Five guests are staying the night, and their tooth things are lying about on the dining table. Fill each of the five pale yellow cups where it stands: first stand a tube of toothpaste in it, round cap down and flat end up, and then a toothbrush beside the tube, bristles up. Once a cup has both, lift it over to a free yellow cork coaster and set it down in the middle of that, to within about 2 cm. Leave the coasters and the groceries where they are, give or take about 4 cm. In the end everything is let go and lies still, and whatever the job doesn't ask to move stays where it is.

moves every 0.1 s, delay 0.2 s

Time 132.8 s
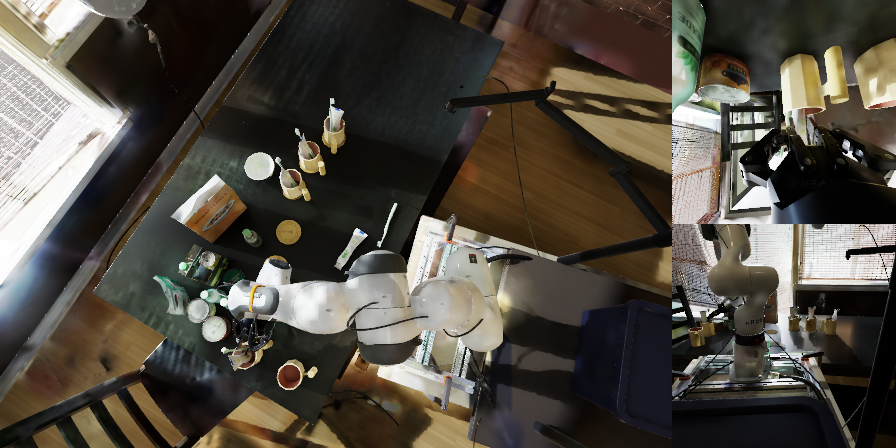C576 R423803217460553426585493449033e522677252

R511494522499501500500
R521487530500502499500
R530485523505510493500
R538482514511518487500
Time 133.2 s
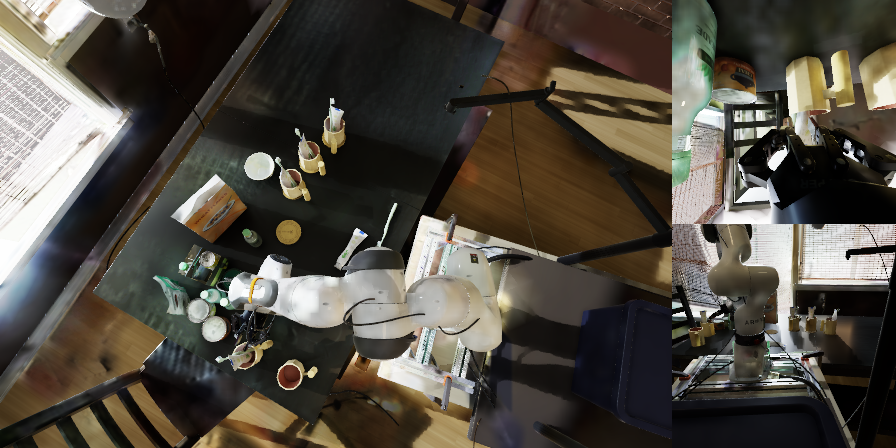C576 R422804223457551425584493447033e522677254

R538485494518527482540
R539486475523533478540
R532492465523532480540
R525498465522530483540
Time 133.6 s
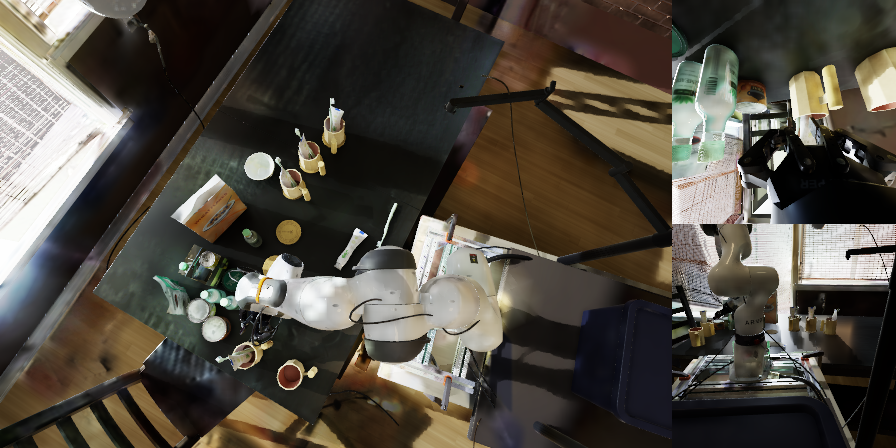C576 R427804226450566444569492428045e528671250

R514505480516521489534
R503511495510515494525
R495511508505510498516
R493509514503507499506
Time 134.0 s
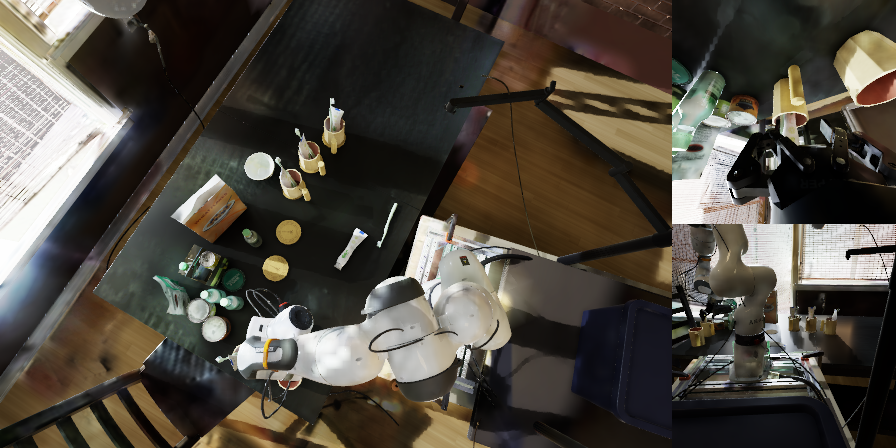C576 R434804213451581468552498415082e533668238

R494504514503505500500
R496500510503503500500
R497497507503502500500
R498496506503502500500
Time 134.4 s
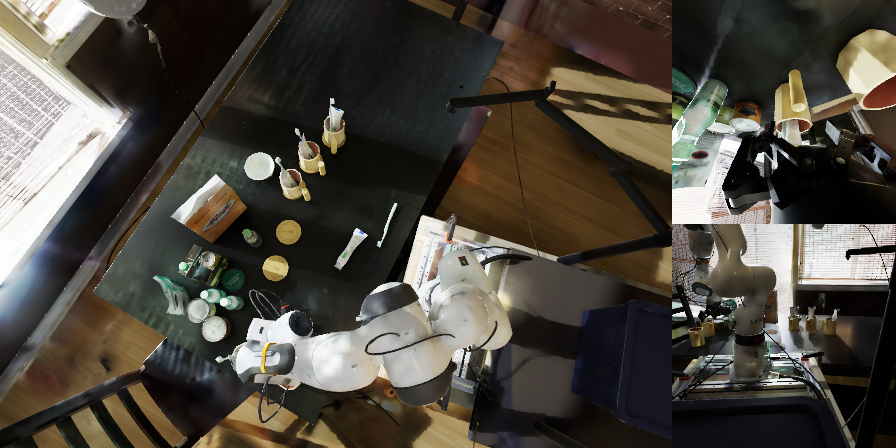C576 R433807215450582471548498413088e532670236

R499497505
R500498503
hold
hold
